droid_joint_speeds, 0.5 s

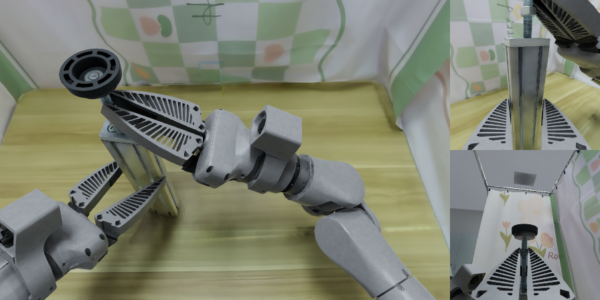R joints -60 -8 -29 -78 38 22 62, 454 170 364, 13 86 49, 99 -15 0, 10. L joints 112 23 -22 -140 -21 28 -32, 450 185 192, 79 -51 -34, -55 -84 0, 66. Camera 232 47 637, 51 0 -86, -2 -100 -1

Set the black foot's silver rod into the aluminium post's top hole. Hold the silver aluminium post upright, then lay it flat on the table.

[-0.08, -0.01, -0.01, -0.05, -0.07, 0.08, -0.13, 1.00, 0.00, 0.00, 0.00, 0.00, 0.00, 0.00, 0.00, 0.79]
